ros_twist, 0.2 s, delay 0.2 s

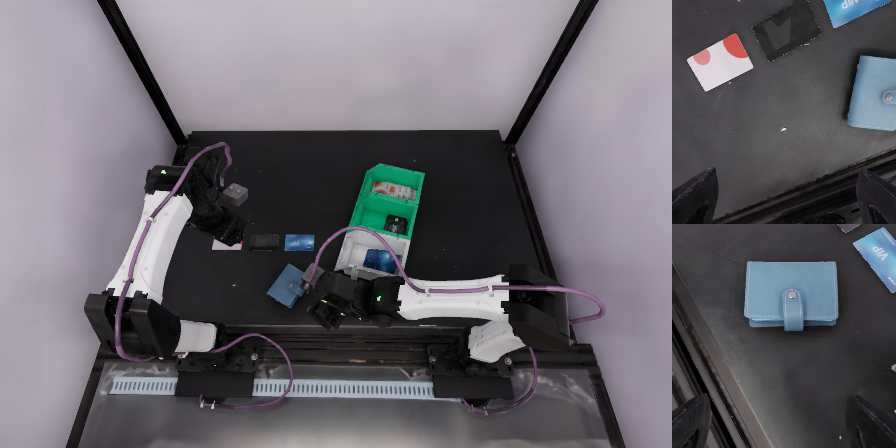R 116 54 123, 33 54 -77, 85 -52 0, 66. L 240 277 218, 15 -6 -99, -43 -90 -1, 70. Camera -182 -3 965, 51 3 -86, 2 -100 -2

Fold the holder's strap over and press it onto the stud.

finished: true
